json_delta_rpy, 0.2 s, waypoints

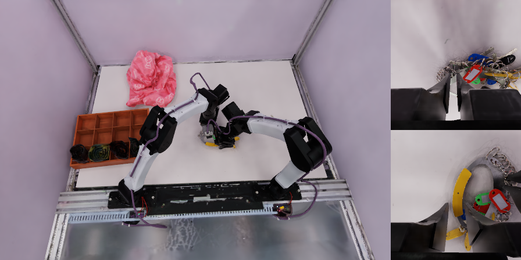R 227 -80 26, -6 58 -81, 99 10 0, 32. L 316 -35 29, 17 -10 -98, -30 -95 5, 11. Camera -177 47 947, 47 -2 -89, -5 -100 0

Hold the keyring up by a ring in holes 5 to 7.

{"right": {"position": {"x": 0.2, "y": 0.1, "z": -0.1}, "rotation": {"roll": 0.0, "pitch": -0.1, "yaw": 0.0}, "grip": 0.36}, "left": {"grip": 0.00}}
